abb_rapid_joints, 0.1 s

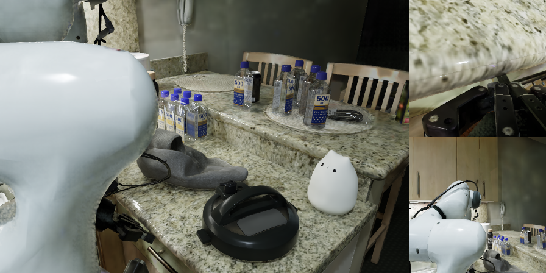R joints 46 49 8 -129 -78 119 -21, 322 185 -50, 51 -63 -58, -58 -75 31, 0. Camera -95 -265 501, 76 51 -41, 56 -83 0
MoveAbsJ [45.8,49.2,8.3,-129.4,-77.9,119.1,-21.0], vmax, fine, tool0;
g_MoveTo 0.4;

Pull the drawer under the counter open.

MoveAbsJ [45.4,53.9,7.0,-124.8,-78.8,119.9,-22.6], vmax, fine, tool0;
g_MoveTo 0.0;
